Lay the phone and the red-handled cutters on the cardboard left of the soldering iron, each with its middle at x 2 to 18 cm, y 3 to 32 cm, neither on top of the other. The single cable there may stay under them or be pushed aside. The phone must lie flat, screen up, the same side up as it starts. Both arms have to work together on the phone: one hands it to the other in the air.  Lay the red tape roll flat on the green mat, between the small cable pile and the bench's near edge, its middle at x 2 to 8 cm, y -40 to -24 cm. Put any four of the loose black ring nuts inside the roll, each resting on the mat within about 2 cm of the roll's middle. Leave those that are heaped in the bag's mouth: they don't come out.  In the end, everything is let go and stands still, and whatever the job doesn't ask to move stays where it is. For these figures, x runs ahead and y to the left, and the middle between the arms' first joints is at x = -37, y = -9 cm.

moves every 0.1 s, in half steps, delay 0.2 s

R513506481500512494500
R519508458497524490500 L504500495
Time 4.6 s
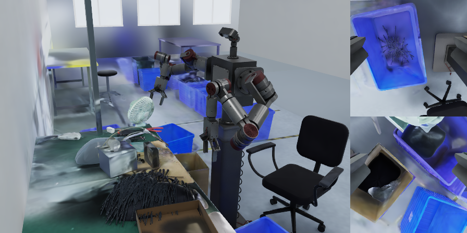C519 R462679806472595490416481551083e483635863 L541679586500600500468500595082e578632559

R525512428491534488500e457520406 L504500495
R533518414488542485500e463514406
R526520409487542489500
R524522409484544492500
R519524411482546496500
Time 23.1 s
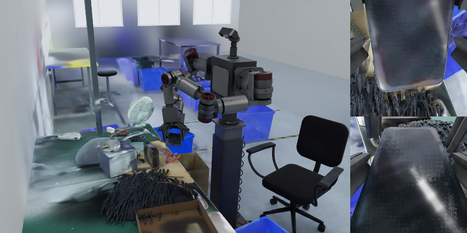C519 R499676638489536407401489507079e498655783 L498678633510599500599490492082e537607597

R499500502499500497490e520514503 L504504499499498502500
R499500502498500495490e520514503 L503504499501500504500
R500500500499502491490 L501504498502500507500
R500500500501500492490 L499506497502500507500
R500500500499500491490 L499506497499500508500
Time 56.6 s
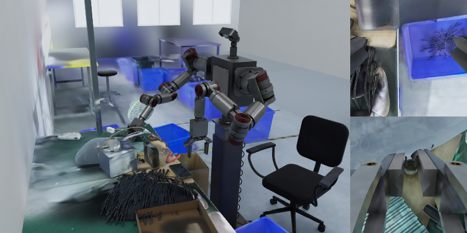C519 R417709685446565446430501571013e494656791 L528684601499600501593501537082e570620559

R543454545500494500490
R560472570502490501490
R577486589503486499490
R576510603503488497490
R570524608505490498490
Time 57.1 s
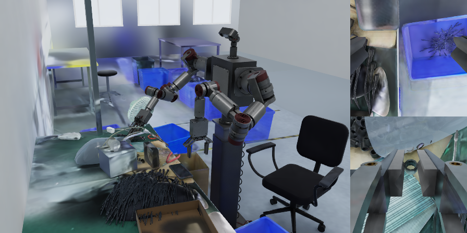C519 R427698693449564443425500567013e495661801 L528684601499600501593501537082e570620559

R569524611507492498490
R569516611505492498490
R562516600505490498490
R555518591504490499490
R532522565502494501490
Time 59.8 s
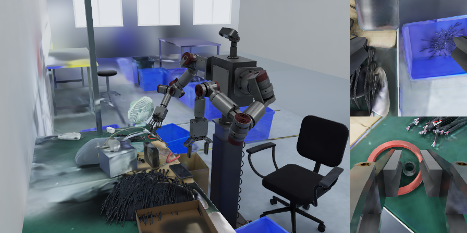C519 R458708733462570439416500554019e510667845 L528684601499600501593501537082e570620559

R470486406489510507500
R462498387487512508500
R462494378486510510507
R461488378486510510507
R461480376486512510505
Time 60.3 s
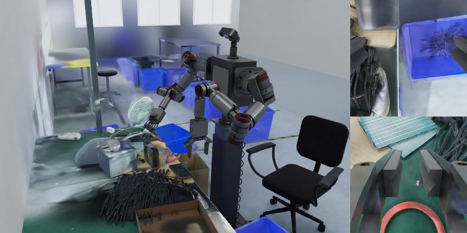C519 R449704713452562438421500561020e509671826 L528684601499600501593501537082e570620559

R466474375485512512500
R469484389488510511500
R472496405493506508500
R475506434496504505500
R478512454
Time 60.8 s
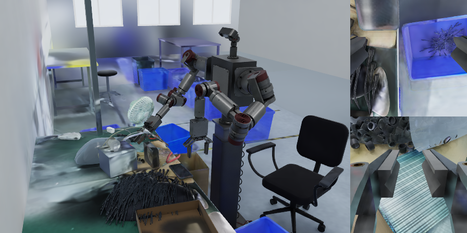C519 R438702685440551438429501570025e512669801 L528684601499600501593501537082e570620559

R487508476
R497498490
hold
hold
hold
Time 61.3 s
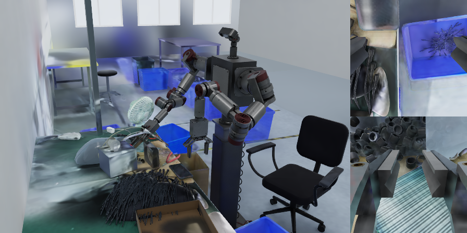C519 R434704677438549439430500571025e511666792 L528684601499600501593501537082e570620559

R486508486497500501500
R473520474
R476520477
R483516481
R493510491500500500487
R499500497499500502487
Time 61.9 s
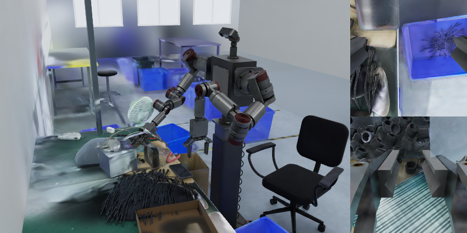C519 R431707674438548438430501571025e509664789 L528684601499600501593501537082e570620559

R502498501500500500485
R502500501500500500492
R500500500500500500493
R500502500500500500493
R500500500500500500493
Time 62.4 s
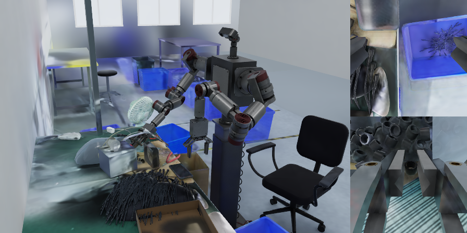C519 R430708673437547438430500571013e509663789 L528684601499600501593501537082e570620559

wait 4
R513486517
R527472533501498498490
R539480563504494495490
R545486582507492492490
R550504609512490489490
R553514625513488488490
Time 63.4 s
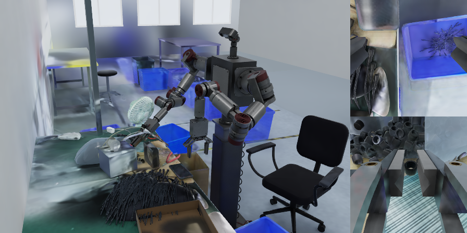C519 R436702680441549436427501568013e510667798 L528684601499600501593501537082e570620559

R554516634515486486490
R557508633515486488490
R555502626514488490490
R551502620516488491490
R533516586511490493490
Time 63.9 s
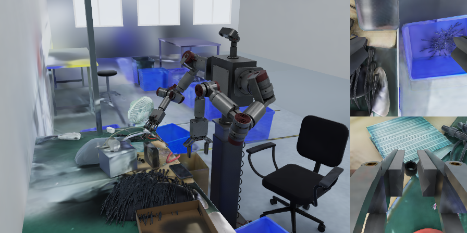C519 R452702711455562436419502559013e509671824 L528684601499600501593501537082e570620559

R519530555508494496490
R513538530505498498490
R507538515
R504524508
R501508503
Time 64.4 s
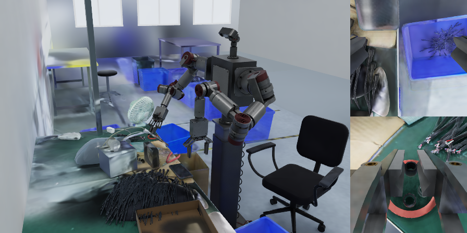C519 R459707727461568438416501554013e509669840 L528684601499600501593501537082e570620559

hold
hold
R500502500500500500514
R500502500500500500506
R500500500
hold
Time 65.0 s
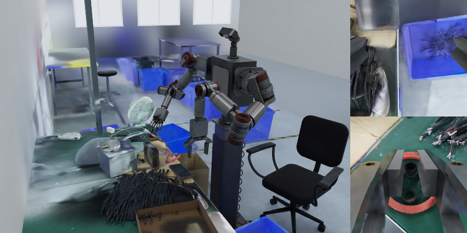C519 R459710727462569438416502554018e510669841 L528684601499600501593501537082e570620559

hold
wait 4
R500478500
R500458500
R504446508
R508440513
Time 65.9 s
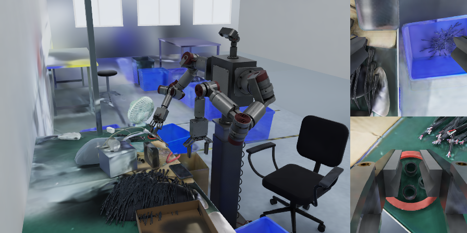C519 R459708728462569439416501554019e510668841 L528684601499600501593501537082e570620559

R517434529500500500515
R525426543500500500515
R520442539500500500515
R513460528499498502507
R507480515
